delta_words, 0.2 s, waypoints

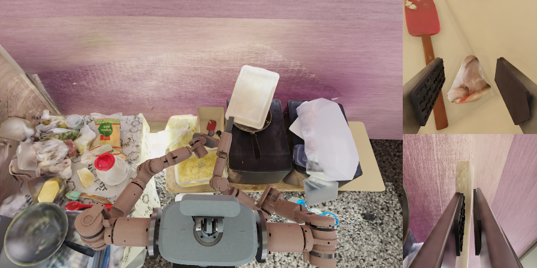R 150 1035 642, 26 -24 93, -10 -97 -22, 7. L 83 1403 721, 38 81 46, 86 -12 -49, 50. Camera 1506, 0 88 48, 100 0 0

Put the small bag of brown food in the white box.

R right 2 up 1 away 1 tipaway 0 close 7 L right 1 down 1 near 2 tipaway 0 open 1
